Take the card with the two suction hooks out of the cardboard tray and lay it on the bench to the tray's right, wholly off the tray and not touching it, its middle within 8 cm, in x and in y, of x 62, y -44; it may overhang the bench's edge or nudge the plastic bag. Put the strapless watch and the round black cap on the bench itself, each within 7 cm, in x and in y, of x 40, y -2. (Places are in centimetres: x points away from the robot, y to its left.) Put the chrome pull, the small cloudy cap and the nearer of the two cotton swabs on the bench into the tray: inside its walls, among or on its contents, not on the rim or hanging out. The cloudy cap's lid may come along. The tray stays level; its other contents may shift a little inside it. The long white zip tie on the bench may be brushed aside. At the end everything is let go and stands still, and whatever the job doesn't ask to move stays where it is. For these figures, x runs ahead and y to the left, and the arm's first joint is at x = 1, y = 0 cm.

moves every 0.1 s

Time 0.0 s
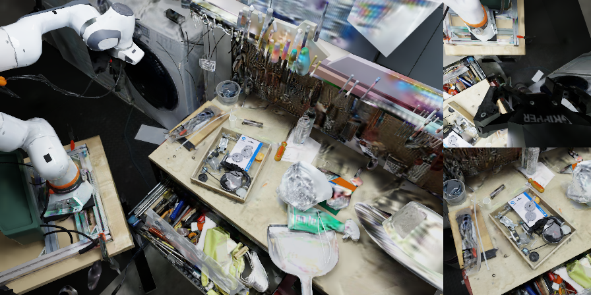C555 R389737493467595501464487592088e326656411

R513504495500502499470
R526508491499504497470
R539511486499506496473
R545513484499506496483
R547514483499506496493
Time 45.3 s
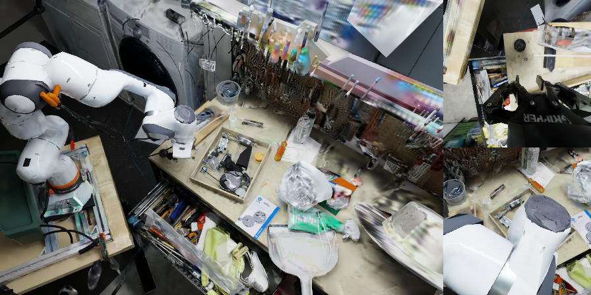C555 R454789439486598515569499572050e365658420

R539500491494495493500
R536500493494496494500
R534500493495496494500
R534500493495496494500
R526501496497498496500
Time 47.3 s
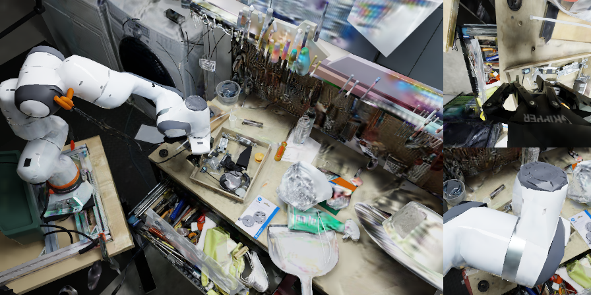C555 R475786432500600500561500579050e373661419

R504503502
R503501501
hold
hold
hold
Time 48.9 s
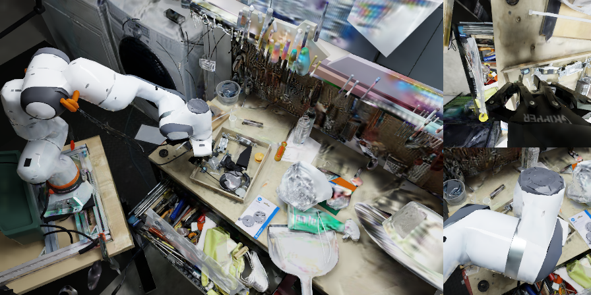C555 R477791432500600500562500579036e376662419

R501526501
R501523501
R501519501
R501517501
R500513501
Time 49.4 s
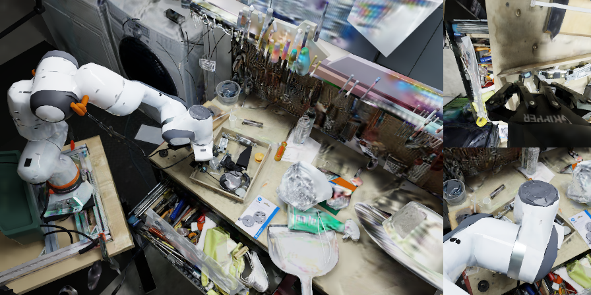C555 R477798432500600500562500579036e381665419

R500512500
R500512500
R500512500
R499513500
R499514500
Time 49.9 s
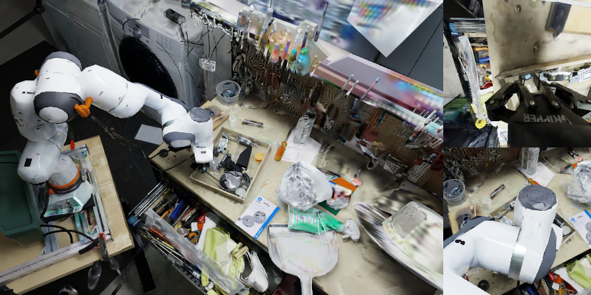C555 R477801432500600500562500579036e383666419

R499511500
R499508500
R500505500
R500504500
R499503500
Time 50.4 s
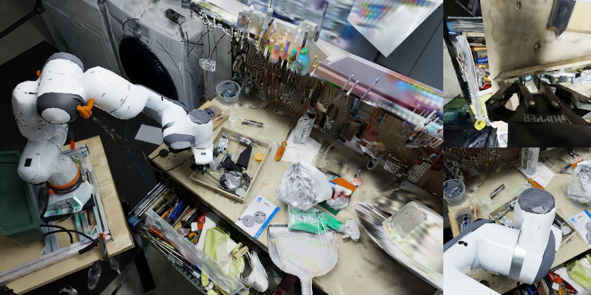C555 R477803432500600500562500578036e384666419

R499502500
hold
hold
hold
hold
R500500500500500500464
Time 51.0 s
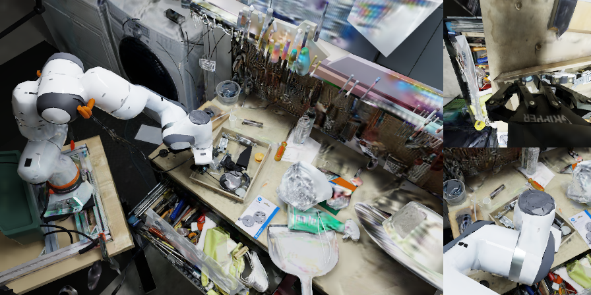C555 R477803432500600500562500578035e384666419

R500500500500500500464
R500500500500500500467
R500501502500500501472
R500501502500500501472
R500501501500500501472
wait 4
R500500501
hold
R500487501
R500474501
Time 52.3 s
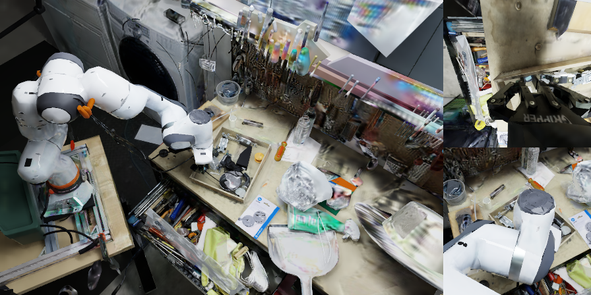C555 R477803433500600500562500579028e384666419

R500461500
R499451499
R496458498
R494469499
R493481500
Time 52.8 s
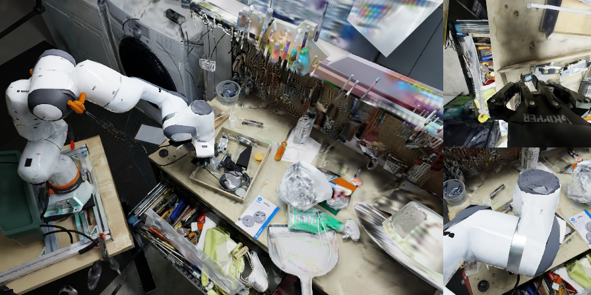C555 R479792432500600499562501578028e379664419

R493489500
R493492500
R494493500
R495494499
R496496498
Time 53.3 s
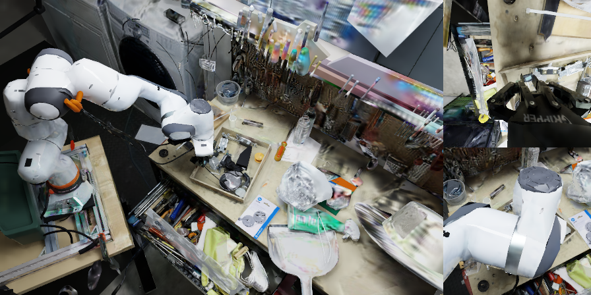C555 R477790433499600500562500578028e378663419

R497498498
R499499498
hold
hold
hold
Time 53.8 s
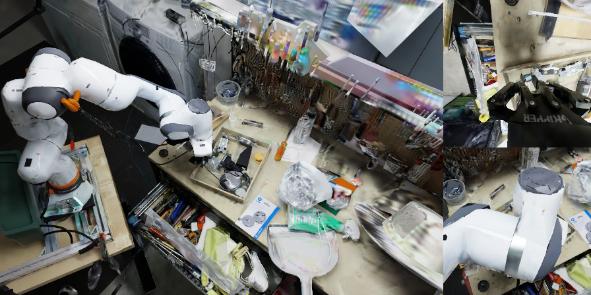C555 R477790432499600500562500578028e376662419

hold
R501501501
R501501501
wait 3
R492502506
R483503513
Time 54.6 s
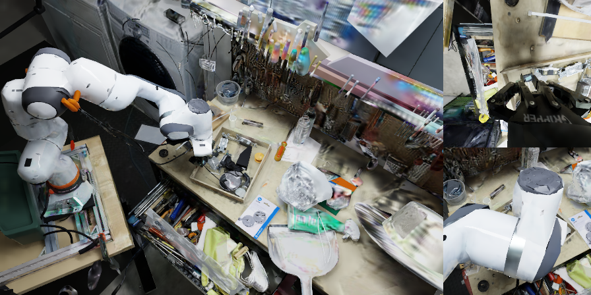C555 R476790433499600500562500579028e376662419

R470504515
R460502514
R454499511499501497490
R451498508499502496490
R450497507499502496490
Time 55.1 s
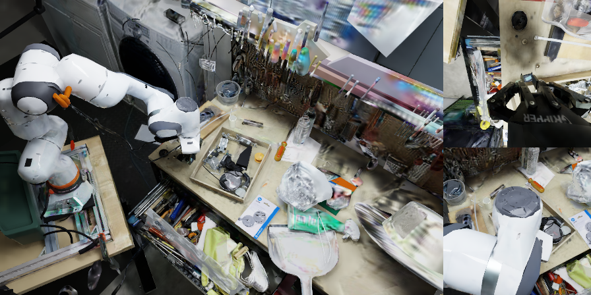C555 R462793438496600501561502580028e369659421

R450497506499502496490
R451500507499502496490
R453502507500502496490
R466501506500502495490
R472503506500502495490
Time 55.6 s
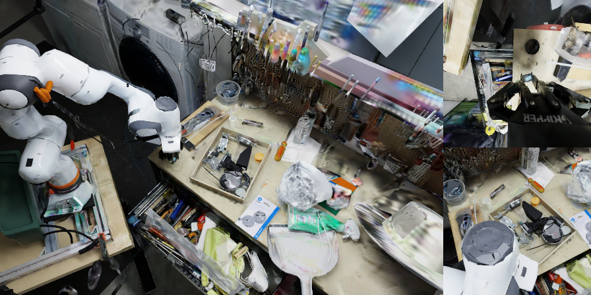C555 R445795440496600500561502579028e357656422

R477505506500502496490
R481505507500502496490
R486508506500502496490
R491509506500502496490
R495509505500502496490
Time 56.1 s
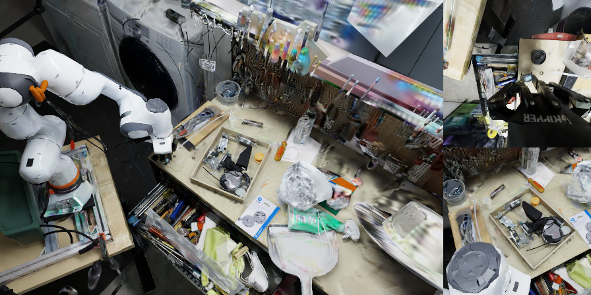C555 R438798440497600500561502579028e353656423

R499509505500502497490
R501509505500501497490
R503510506500501497490
R504511506500501497490
R505512505
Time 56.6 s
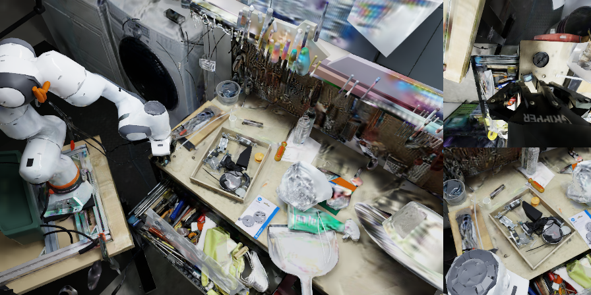C555 R436801441498600500561501579028e354656423

R505509505
R505506504
R505504504
R506502504
R506501504
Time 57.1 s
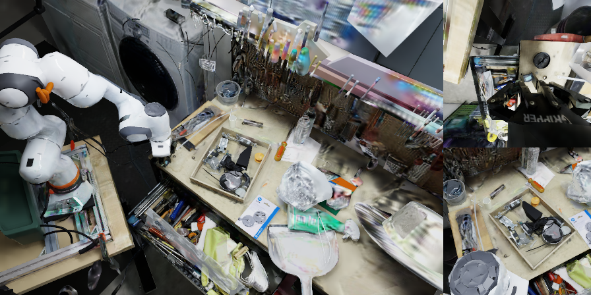C555 R437803441498600500562501579028e356656423

R506501504
R504501503
R502502502
hold
hold
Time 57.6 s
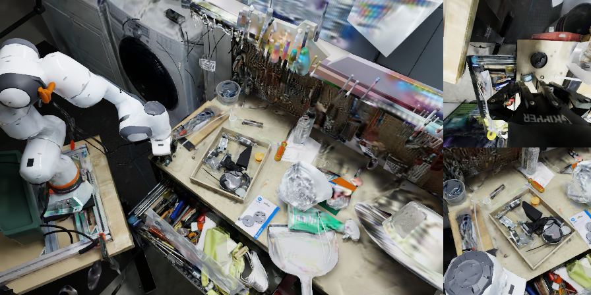C555 R438803442500600500562500579028e357656423

hold
hold
hold
hold
hold
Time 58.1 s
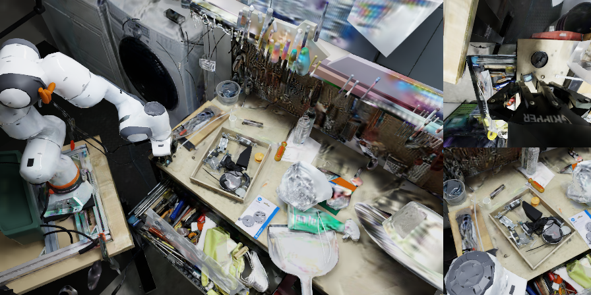C555 R438803442500600500562500578028e357656423

hold
R500499500500500500514
R500498500500500500511
R500497500500500500511
R500496500
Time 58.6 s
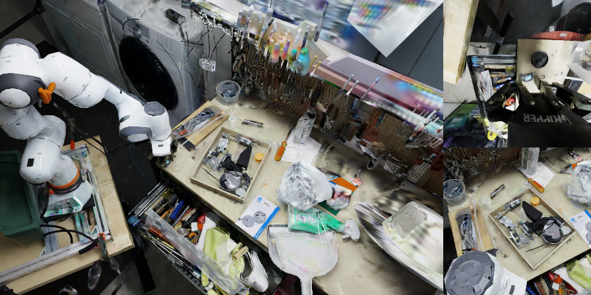C555 R438803442500600500562500578039e357656423

R500482500
R500467500
R503459502
R504455504
R509460508501499501500
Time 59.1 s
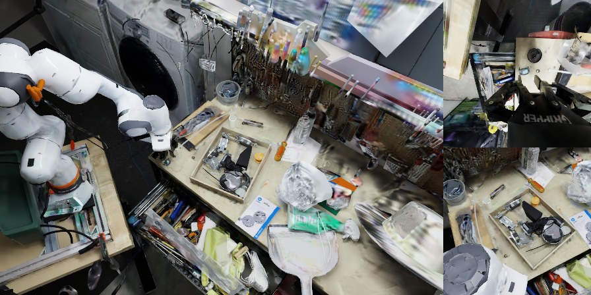C555 R440794442502600499562500578039e351655423

R513468512501498501500
R521479517501496501507
R528487520500495502507
R535494523500494502505
R540499525499494503500
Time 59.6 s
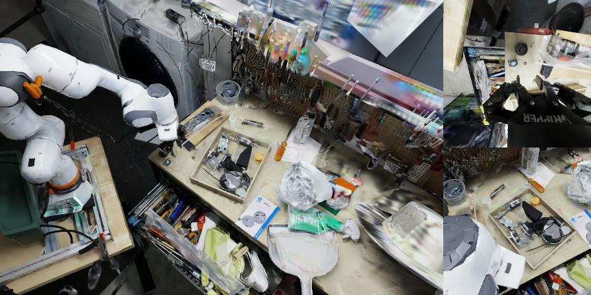C555 R449787447506600499558497581046e351655423

R543503527499494503500
R544504528499495503500
R545504529499496503500
R545504529499496502500
R545503528498496502500
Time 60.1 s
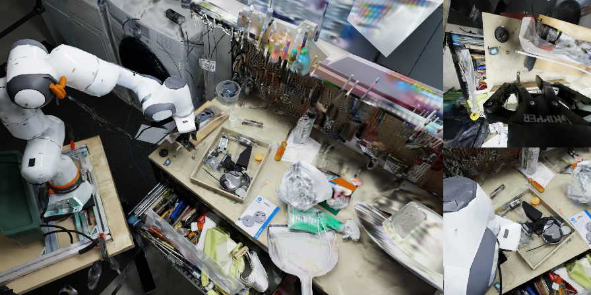C555 R465787456509600498552497585046e366659424

R545503528498496502500
R545503528498496502500
R545503528499496502500
R546503528499496502500
R546503527499496502500
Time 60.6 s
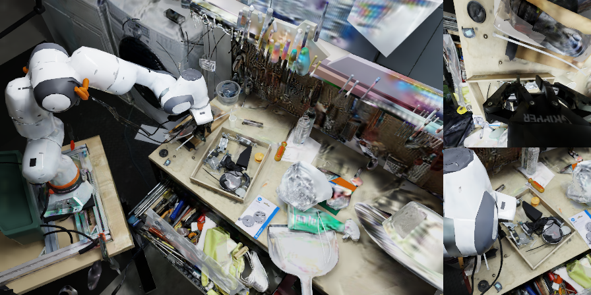C555 R481787465511599498546497589046e379664426

R547503527498496502500
R547503526498496502500
R547503526498496502500
R547504525498496502500
R548504525498496502500
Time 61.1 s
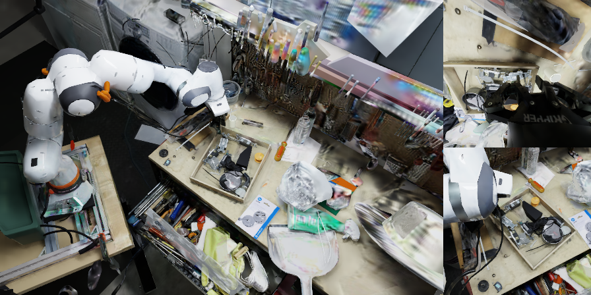C555 R497786474513599497541497591046e391672430

R548504525498495501500
R549504525498495501500
R549504524498494501500
R549504524498494502500
R549504524498494502500
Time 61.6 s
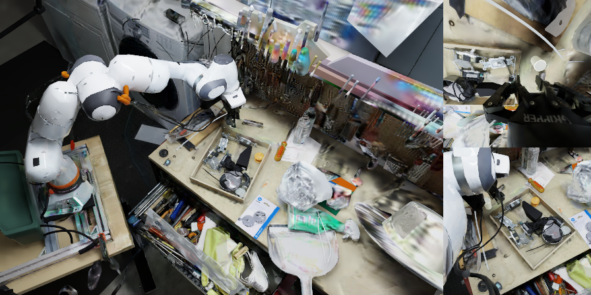C555 R513786483516599496535498594046e401683435

R547504523498494501500
R543505520498495501500
R537505517499496501500
R526505511499497502500
R522504508499497502500
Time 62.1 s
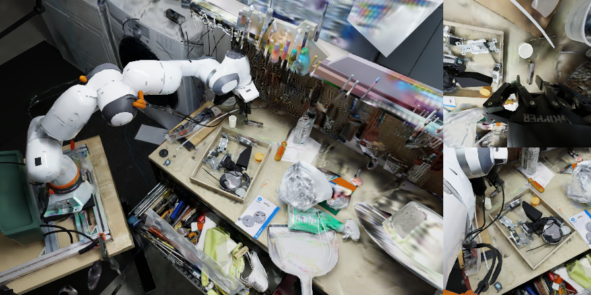C555 R525787490518598496531498595046e409696440

R519503506499497502500
R517502505499497502500
R515502504499498502500
R513503504499498502500
R512503503499498502500
